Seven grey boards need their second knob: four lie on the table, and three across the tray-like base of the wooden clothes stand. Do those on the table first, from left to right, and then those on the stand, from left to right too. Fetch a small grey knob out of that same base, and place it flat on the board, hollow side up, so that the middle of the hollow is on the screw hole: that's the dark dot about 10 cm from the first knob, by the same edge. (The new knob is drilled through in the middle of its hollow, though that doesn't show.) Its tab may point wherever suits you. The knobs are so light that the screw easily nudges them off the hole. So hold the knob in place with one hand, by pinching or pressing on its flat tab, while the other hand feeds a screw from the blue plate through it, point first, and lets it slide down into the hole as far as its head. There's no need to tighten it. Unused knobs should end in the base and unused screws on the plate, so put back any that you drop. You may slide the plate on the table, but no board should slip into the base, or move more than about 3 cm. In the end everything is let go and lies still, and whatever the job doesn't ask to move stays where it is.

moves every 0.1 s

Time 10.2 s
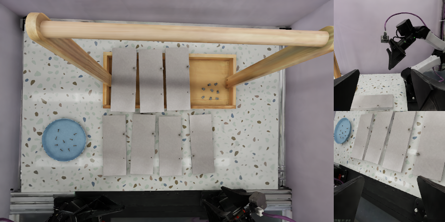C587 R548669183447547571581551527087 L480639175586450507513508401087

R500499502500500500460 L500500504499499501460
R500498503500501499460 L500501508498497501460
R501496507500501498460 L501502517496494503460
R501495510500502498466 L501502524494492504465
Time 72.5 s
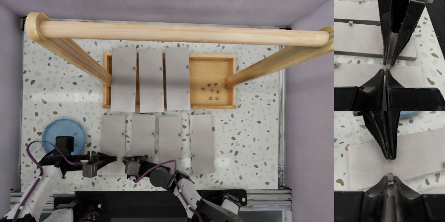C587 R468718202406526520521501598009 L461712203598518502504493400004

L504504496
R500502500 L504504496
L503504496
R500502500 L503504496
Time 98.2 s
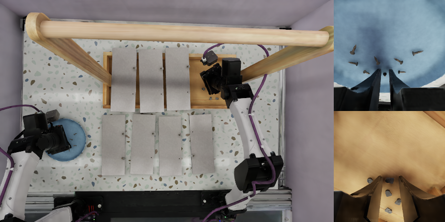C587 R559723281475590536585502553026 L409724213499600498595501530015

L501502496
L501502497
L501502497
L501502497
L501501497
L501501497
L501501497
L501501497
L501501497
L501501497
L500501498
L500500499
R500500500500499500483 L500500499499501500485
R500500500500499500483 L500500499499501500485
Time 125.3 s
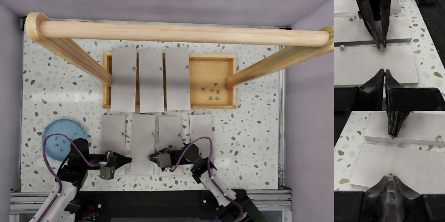C587 R495715204404524486486503599009 L477709202598518493494497400004

R508501497 L516503504
R509502495 L516502507501497501496
R508503494 L517500509502496501496
R508505493 L517499510502496501496
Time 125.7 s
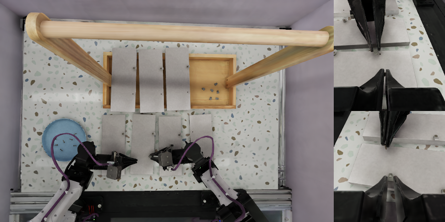C587 R496715205404523487487503599009 L482711201598518491492494400004

R507507492 L517500509502496501496
R506508491 L516501509501496501496
R505508492 L512500509502495500496
R505508492 L510499510502495500496
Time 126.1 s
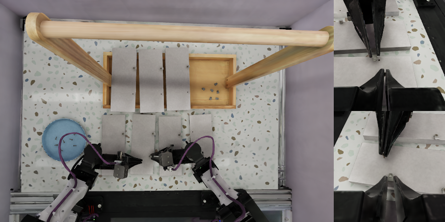C587 R496715204404523487487503599009 L487712200598519491493492401004

R505509493 L509498510503495500496
R505509493 L510498509503496500496
R505510492 L509498509503497500496
R505511492 L509498509503497500496
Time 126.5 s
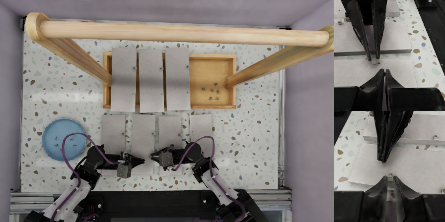C587 R496715205404523487487502599009 L489713200598520491493491401004

R505512492 L509498510503496499496
R505512492 L508496511504497499496
R506512492 L506495512504497499496
R506511492 L504493512505497499496
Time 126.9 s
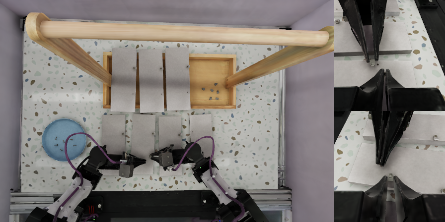C587 R496715205404523487487502599009 L490714200597520491493490401004

R506511492 L503493512505497499496
R505509493 L503493512505497499496
R502505496 L503493512505497499496
L503492511505497498496
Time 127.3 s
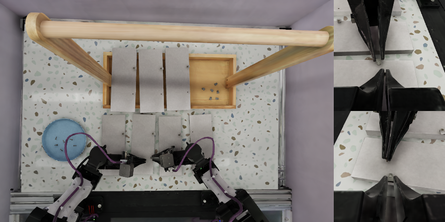C587 R498717203404524486486503599009 L490714200598521493495491401004

L503492510504498498496
L503493507503499498496
L502496504
L501498501
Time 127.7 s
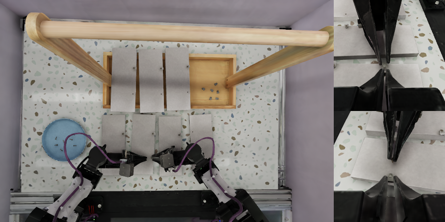C587 R498717203404524486486502599009 L491712203598519495496494400004

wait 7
R500501500
hold
R501502500
R500502501
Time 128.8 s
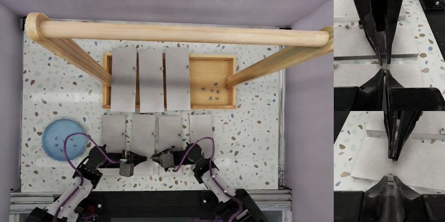C587 R498718202404525486486503599009 L491712203598519495496494400004

R500502501 L502501499
L504501499
L508501499
L510501501
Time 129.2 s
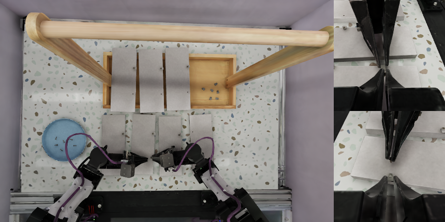C587 R498718202404525486486503599009 L492712202598519494495494400004

L510501503
L510501505
L510500506
L508500506
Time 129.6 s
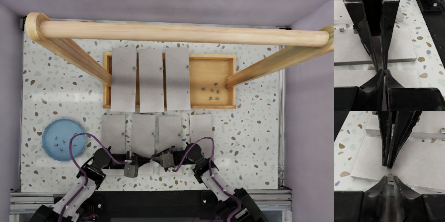C587 R498718203404524486486503599009 L495712201598520493494493400004

L506501506
L505501506
L504502505
L504501505
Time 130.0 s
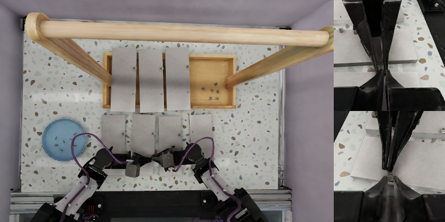C587 R498718203404524486486503599009 L496713201598520493495493400004

L503500505
L502500505
L502500505
L502500504
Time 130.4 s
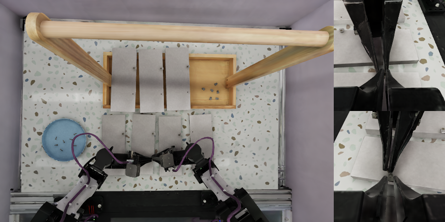C587 R498718203404524486486503599009 L496713202598520494495493400004

L501500504
L501499503
hold
hold
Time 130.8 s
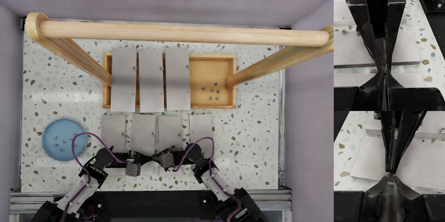C587 R498718203404524486486503599009 L497713203598519495496494400004

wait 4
L500501499
hold
L500500499
L500500498
hold
L500501499
L500502499
L500503499
L499505498
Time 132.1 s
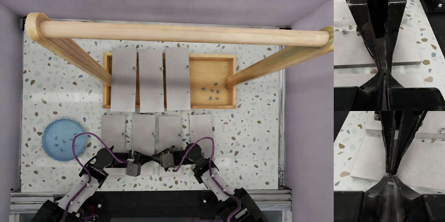C587 R498718203404524486486503599009 L497713203598519495496494400004

L499504498
L499504498
L499503498
L499503498
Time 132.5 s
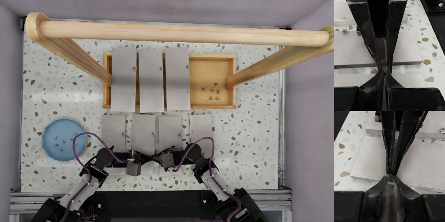C587 R498718203404524486486503599009 L497714203598519495496495400004

L499503497
L499503497
L499503497
L498503498
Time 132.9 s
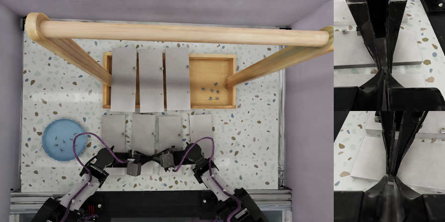C587 R498718203404524486486503599009 L497714203598519495496495400004

L498502498
L498502498
L498502498
L498502498
L499502498
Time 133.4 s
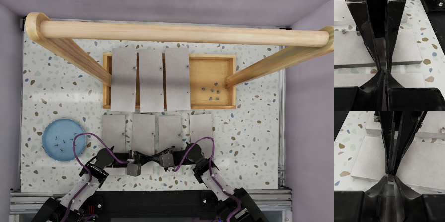C587 R498718203404524486486503599009 L497714203598519495496495400004

L499502499
L499502499
L499501499
hold
hold
L499501499
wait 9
L501499501
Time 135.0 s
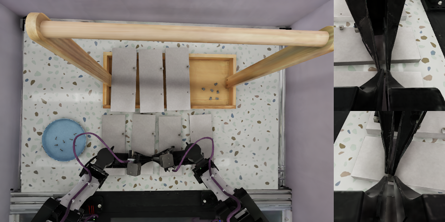C587 R498718202404525486486503599009 L497715202598520495496493400004

L501498501
L501499501
L501500501
L501502501
L501503501
L501503502
L501504501
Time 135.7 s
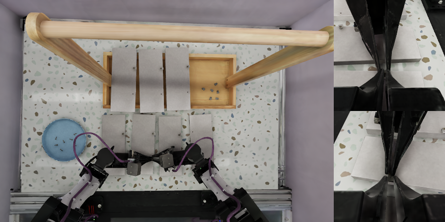C587 R498718202404524485486503599009 L497716202598520495496493400004

L501502501
hold
hold
hold
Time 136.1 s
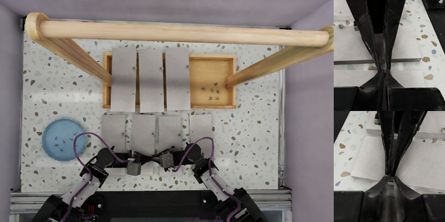C587 R498718202404525485486503599009 L496716202598520495496493400004

hold
hold
L501498501
L501498501
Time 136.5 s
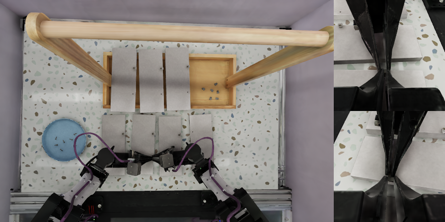C587 R498718202404525486486503599009 L497717202598520495496493400004

L501498501
L501498501
L501498501
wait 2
L501499500
L500500500
L500500500501500500514
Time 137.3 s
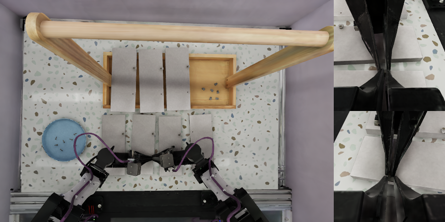C587 R498718202404525486486503599009 L497716202598520495496494400005

L500500500501500500511
L500500500500500500509
R499501497 L500501502
R499500497 L500500502
R500500497
R500501497 L500501502
R500501497 L500501502
R500500497 L500499502
R500500498 L500497502
L497494503
L494491504
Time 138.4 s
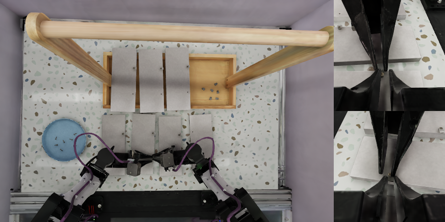C587 R498718203404525487487502599009 L497716202598519494495493400015

L491490503
L490490502
L489493499
L489496496
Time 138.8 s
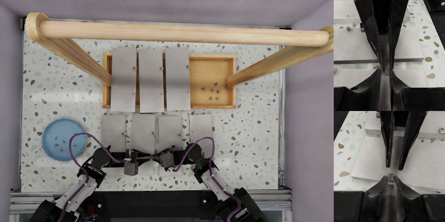C587 R498718203404524486486503599009 L494713204598519497498496400015

L489497494
L489496492498503501500
L491497491498503500500
L494498491498503500500
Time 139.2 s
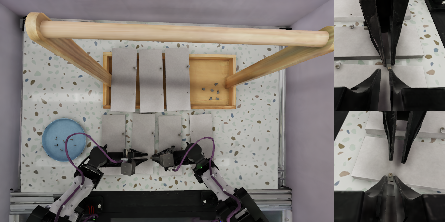C587 R498718203404524486486503599009 L492712205598520498499496400015

L496500491498503500500
L497500491498503500500
L498500492498503500500
L498499492498503500500
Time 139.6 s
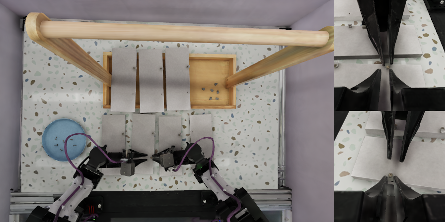C587 R498718203404524486486503599009 L492712204598520497498495400015

L498499494498502500500
L499498495
L499499497
hold
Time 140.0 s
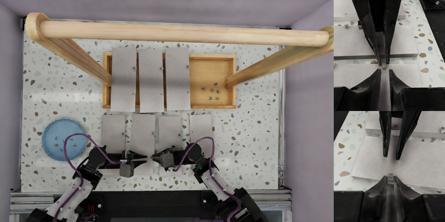C587 R498718203404524486486503599009 L491712202598520495496494400015

hold
hold
hold
R500500500500500500514
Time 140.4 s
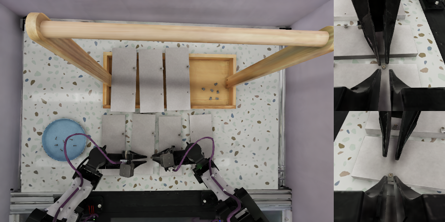C587 R498718203404524486486503599010 L491712202598520495496494400015

R500500500500500500514
R500500500500500500511
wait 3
R500500501
R500499501 L500499501
R500496501
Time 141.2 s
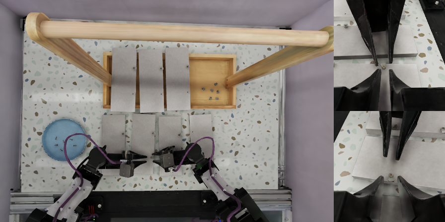C587 R498718202404524486486503599022 L491712202598520495496494400015

R501494501 L500497501
R502488501 L499495501
R503483502 L499493501
R506478504501501500500 L498489501
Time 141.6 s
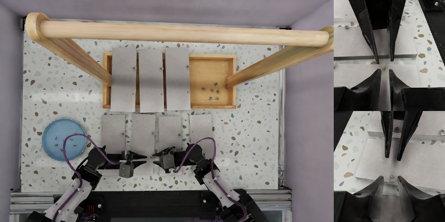C587 R498715202404525486486503599022 L491711202598520496497494400015

R508476506501502500500 L497487501
R510476514500506499500 L496485501
R511477520500509498500 L495484502
R513480532498516496500 L494483504499500501500
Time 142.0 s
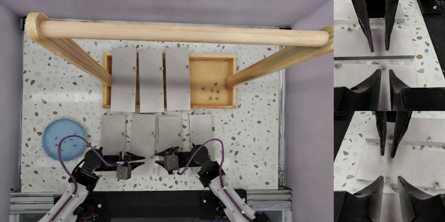C587 R501707205403524491491501600022 L489707202598520497498494400015

R515483541498522494500 L493483507498499501500
R519486554496530492500 L491482513497496502500
R523489562495536492500 L489483517495493503500
R529491569493542492500 L486486521492490504500
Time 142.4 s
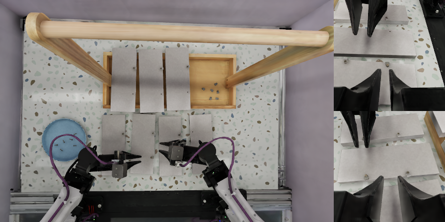C587 R506702219406530515516501599022 L486702205598521501503491400015

R535492572492546492500 L483489524491487505500
R542491571492548493500 L479494529488482507500
R548489571492550494500 L476498533485478508500
R555490567493551495500 L472499536483474510500
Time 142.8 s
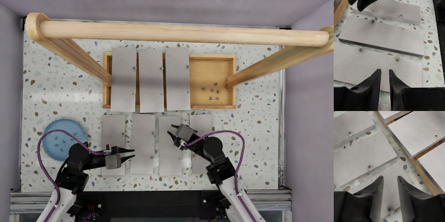C587 R517700237422540549554504584022 L479701212595527514520482404015

R560491563493551496500 L469500539481472510500
R565492557494552497500 L465501538480470510500
R569493553494553497500 L462502536479469510500
R573495547495553497500 L459504531479469510500
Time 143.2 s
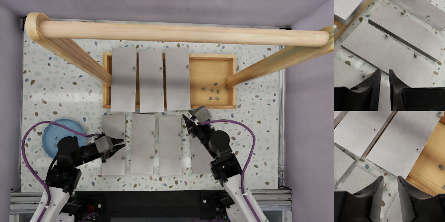C587 R533698251452547575585505552022 L469702222585540533547469417015

R575498543495552497500 L457503528479468510500
R571503535495548497500 L455503524479468509500
R567506528495545497500 L453502522479468509500
R556506521497537497500 L452503518479469509500
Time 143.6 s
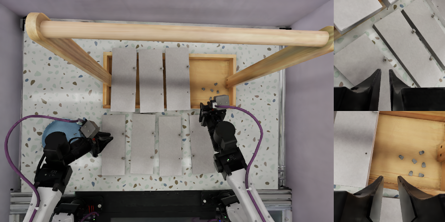C587 R550699259487552584599503513022 L456703228569555547571460442015

R548505517499532497500 L451503515479469509500
R535505513500524498500 L451504509478469508500
R526505511501518499500 L450507505477468508500
R518505510502512500500 L450508500476469508500
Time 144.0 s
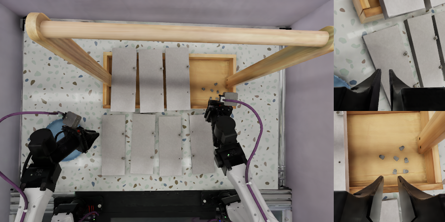C587 R558701261504555583600500495022 L442704230550568553586457473015

R513504510503509500500 L450509497476469508500
R511506510503508500500 L450510493476469508500
R509508510504507500500 L450510490475470508500
R509509510504506501500 L451510486475470508500
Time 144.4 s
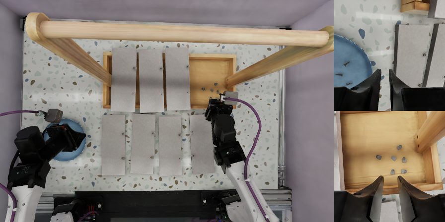C587 R559703262506555583600499493022 L428706228531582548592461508015

R508511509504506501500 L452509483474471508500
R508513507503506500500 L454510478474471508500
R509517505502506500500 L455510475473472508500
R509518504502506500500 L458511473473474508500
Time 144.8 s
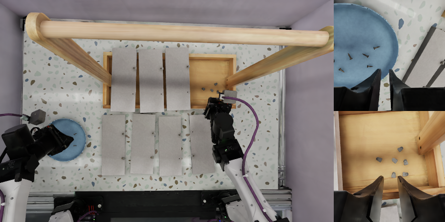C587 R559706263506555583600500493022 L415709222515593533587471540015

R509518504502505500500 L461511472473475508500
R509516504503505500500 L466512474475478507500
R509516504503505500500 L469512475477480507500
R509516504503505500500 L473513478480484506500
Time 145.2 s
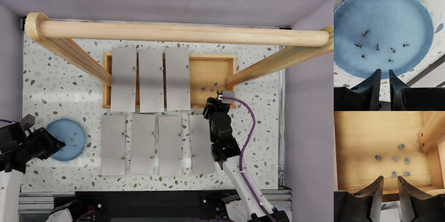C587 R559710263506555583600500493022 L407713216506599514577486562015

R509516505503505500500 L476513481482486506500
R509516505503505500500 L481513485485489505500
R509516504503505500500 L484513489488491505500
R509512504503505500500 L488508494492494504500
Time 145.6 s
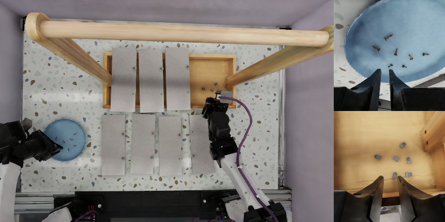C587 R559714264506554584600500493022 L403717212503600503571495570015

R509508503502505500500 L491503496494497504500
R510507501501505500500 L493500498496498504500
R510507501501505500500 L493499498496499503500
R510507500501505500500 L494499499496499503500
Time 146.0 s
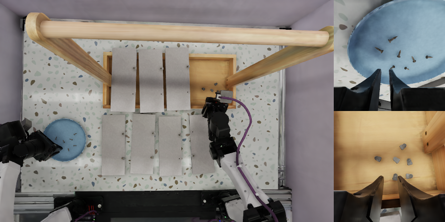C587 R559714264506554584600500493022 L402718211503600501570497571015

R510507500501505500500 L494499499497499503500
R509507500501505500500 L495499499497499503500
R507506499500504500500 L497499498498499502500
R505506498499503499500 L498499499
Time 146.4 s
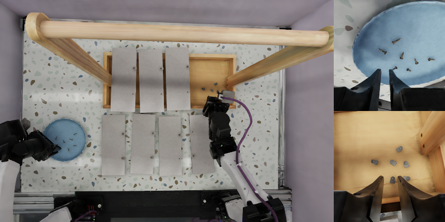C587 R560714266509551586599501489022 L401718211500600499569501572015

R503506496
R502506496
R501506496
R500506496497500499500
